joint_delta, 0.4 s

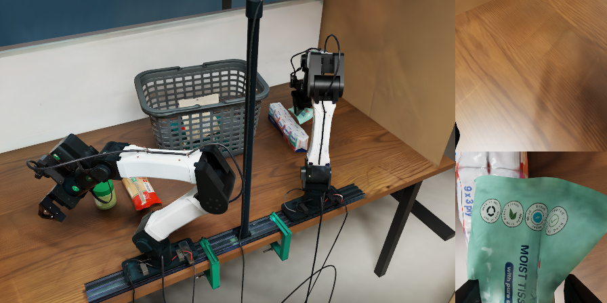R joints -30 106 84 -56 -4 -21, 343 -435 131, 21 -5 -98, -14 -99 2, 51. L joints 52 45 41 -37 1 0, 166 460 217, 48 58 -65, 77 -64 0, 109. Camera -694 388 949, 71 -35 -61, -44 -90 0

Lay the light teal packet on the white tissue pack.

R565578598501497570459 L500500500500500500501
